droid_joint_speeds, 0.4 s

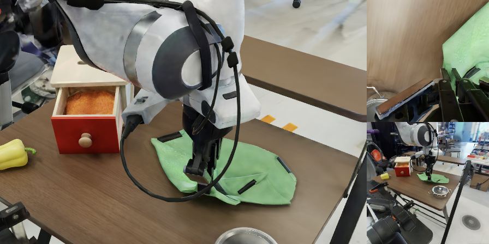R joints -4 37 4 -113 -10 149 66, 605 4 51, -2 -2 -100, 86 52 -2, 9. Camera 210 -402 594, 52 61 -59, 76 -65 0

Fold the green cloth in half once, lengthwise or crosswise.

[-0.01, -0.13, 0.06, 0.09, 0.12, -0.08, -0.05, 1.00]
